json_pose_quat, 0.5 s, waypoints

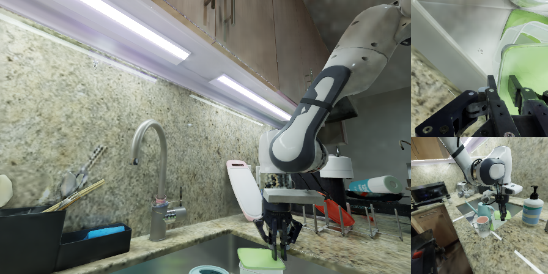R 589 -94 -9, 0 1 -100, 74 67 1, 21. Camera 401 425 200, 66 -72 22, -74 -67 3
{"arm": {"position": [0.589, -0.094, -0.009], "rotation": [0.001, -0.404, -0.915, -0.005], "gripper": 0.021}}

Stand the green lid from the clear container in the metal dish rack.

{"arm": {"position": [0.590, -0.095, -0.010], "rotation": [0.001, -0.405, -0.914, -0.004], "gripper": 0.019}}
